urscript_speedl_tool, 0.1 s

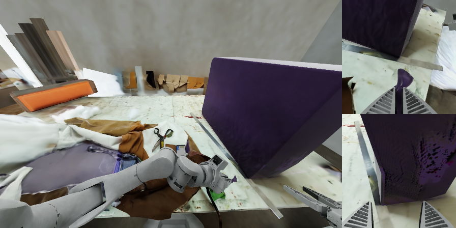R 561 513 167, 6 62 78, 100 0 -8, 71. L 284 540 220, 74 64 20, 41 -19 -89, 8. Base. Camera 711, 0 55 83, 100 0 0

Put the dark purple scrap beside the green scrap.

speedl(in_tool([0.000, 0.000, 0.000, 0.00, 0.00, 0.00]), a=5) # right
rq_move(104) # right
speedl(in_tool([0.038, 0.070, 0.126, -0.14, -0.07, 0.09]), a=5) # left
rq_move(250) # left
set_base([0.000, 0.000, 0.00])
